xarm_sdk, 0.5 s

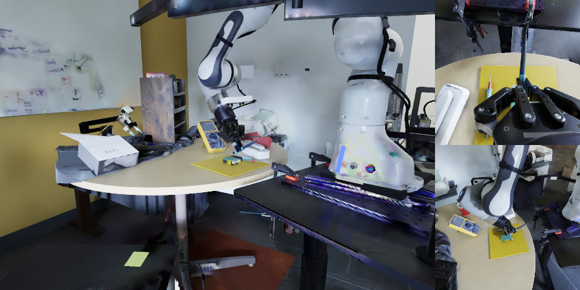R 402 80 74, -53 -8 -85, -10 99 -3, 11. Camera -335 761 304, 77 -60 -21, -62 -79 -1
arm.set_servo_cartesian([401.7, 79.5, 74.4, -178.0, -32.2, -175.5])
arm.set_gripper_position(110)

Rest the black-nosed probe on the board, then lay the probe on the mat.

arm.set_servo_cartesian([397.4, 79.5, 72.3, -179.7, -35.0, -175.1])
arm.set_gripper_position(0)
